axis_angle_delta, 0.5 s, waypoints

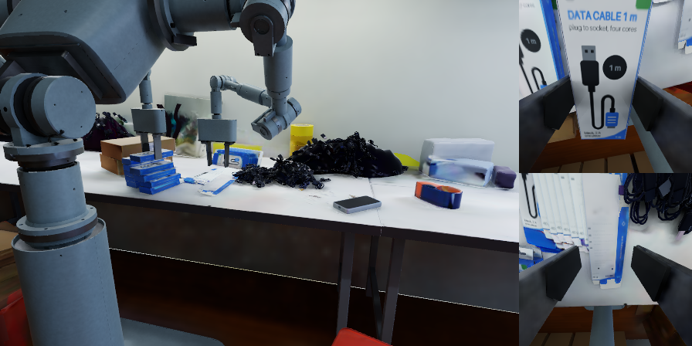R 465 -62 95, 0 0 -100, -5 -100 0, 65. L 362 165 134, 1 -1 -100, -32 -95 1, 62. Camera -647 -542 382, 93 26 -26, 27 -96 0

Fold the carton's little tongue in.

right gripper: 6.6
left position: 0.0 0.3 -1.1; rotation: 0.66 0.59 0.47 0.1; gripper: 4.8
